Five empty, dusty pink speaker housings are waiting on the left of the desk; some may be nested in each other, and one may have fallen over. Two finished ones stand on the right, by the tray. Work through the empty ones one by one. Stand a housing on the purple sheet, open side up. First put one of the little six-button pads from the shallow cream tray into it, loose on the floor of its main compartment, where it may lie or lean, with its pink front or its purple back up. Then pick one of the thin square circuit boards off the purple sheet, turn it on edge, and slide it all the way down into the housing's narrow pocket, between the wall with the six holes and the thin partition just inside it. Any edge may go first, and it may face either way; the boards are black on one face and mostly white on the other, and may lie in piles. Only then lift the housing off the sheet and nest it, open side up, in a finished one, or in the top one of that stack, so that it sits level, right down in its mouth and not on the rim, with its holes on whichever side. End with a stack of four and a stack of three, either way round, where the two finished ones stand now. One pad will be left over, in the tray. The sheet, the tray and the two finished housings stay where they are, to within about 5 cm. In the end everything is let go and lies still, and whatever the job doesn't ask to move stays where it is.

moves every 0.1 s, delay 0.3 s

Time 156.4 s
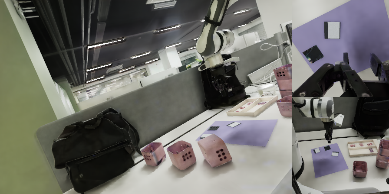C504 R598554444500600493522493403036e630426352

R460509496502499499500
R455511496502498499500
R462510499502498498500
R460509500503498498500
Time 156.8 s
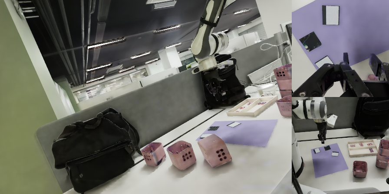C504 R587554440500600493523494403036e628426352

R457509502503499499500
R452509502503499499500
R458508504
R456509504
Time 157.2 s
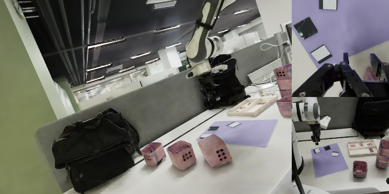C504 R576557436500600493525493403036e625427353

R454509504502498499500
R450510502
R457509504
R455509503
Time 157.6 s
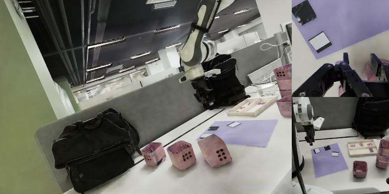C504 R565558433501600493526494404036e622428355

R454509502502499500500
R450509501502498500500
R457508502
R455509501
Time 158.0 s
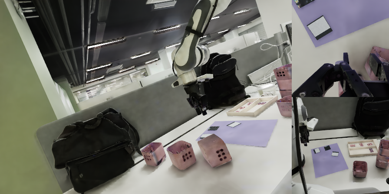C504 R553561430501600493527494404036e618431358

R453509501502499499500
R449510500
R456508501
R455509500501498499500
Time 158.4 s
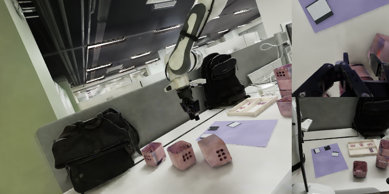C504 R542562427500600494529494405036e614434361

R453509500
R449510499
R456509500
R457511500502499499500
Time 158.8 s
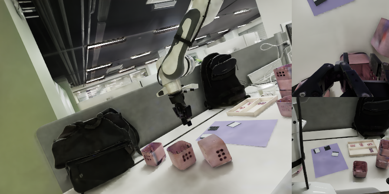C504 R530564425500600494531494405036e609437363

R460512502
R463512503
R465511503
R470510504502499499500
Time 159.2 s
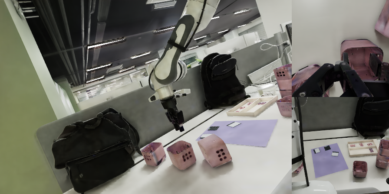C504 R519567421500600494532494406036e604442365

R476508506
R483510508
R488511509503501498500
R491512509503501498500
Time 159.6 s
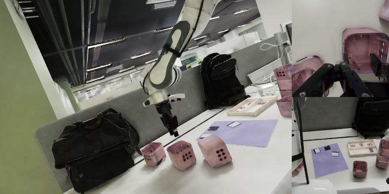C504 R511569419500600493533494406036e600446367

R492513509503501498500
R491513509
R491513509
R491511509
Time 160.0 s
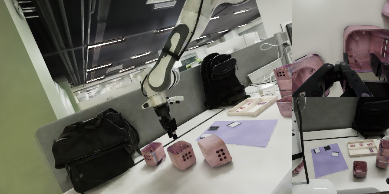C504 R509571419501600493534493406036e598448368

R491508509503501500500
R491505509503501500500
R490504509503501500500
R490503509503500500500
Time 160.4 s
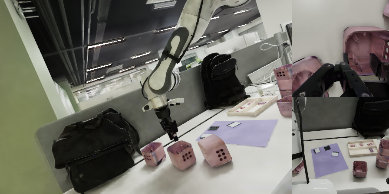C504 R509574419502600493534492406036e597449369

R491503509503500500500
R492504507
R494504505
R496502503
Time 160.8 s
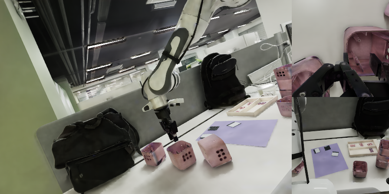C504 R509574420502600493534493406036e597450369

R498501502
hold
R501498500
R502498499
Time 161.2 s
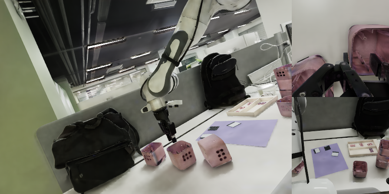C504 R507575421502600495533495406036e596452370

R502498499
R502498499
R502498499
R502498499
R502498499
R502498499
R502498499
R502498499
R502498499
R502498499
R502499499
R502499499
R502500498
R503500498
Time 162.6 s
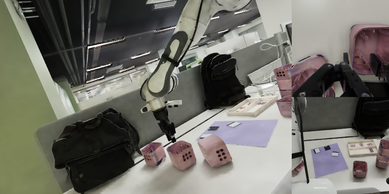C504 R506575422501600495533495406036e595452370

R502500498
R502500499
hold
hold
hold
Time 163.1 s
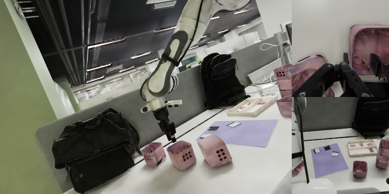C504 R507575421502600495534495406036e596452370

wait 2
R499504502500499500500
R498507504500497500500
R497513504500497500500
R497519504500497501500
R496525503500497501500
R494529503
R493529503
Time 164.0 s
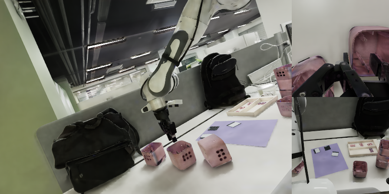C504 R508575422502600496534495406036e596452370

R492527503
R493521503
R493515503
R493511503500498501486
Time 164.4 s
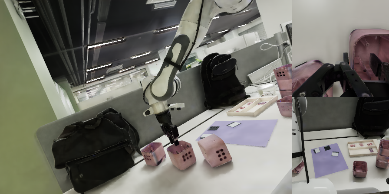C504 R509581422502600496535495406036e595454371

R493508503500498501486
R493508503500498501486
R493508503
R493508503
